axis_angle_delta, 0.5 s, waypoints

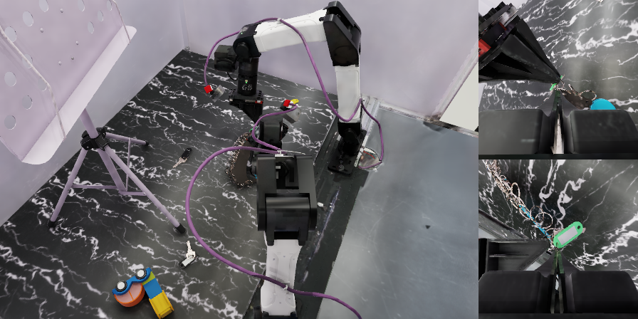R 278 -192 109, -14 39 -91, 30 -86 -41, 2. L 260 -169 102, 41 -84 -35, -81 -16 -56, 2. Camera -4 472 844, 28 -55 -79, -89 -45 0

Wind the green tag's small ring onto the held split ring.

right position: -1.2 -0.1 -0.3; rotation: -0.75 -0.65 0.17 10.2; gripper: 0.0
left position: -0.1 0.0 -0.1; rotation: 0.15 -0.98 -0.12 1.5; gripper: 0.0
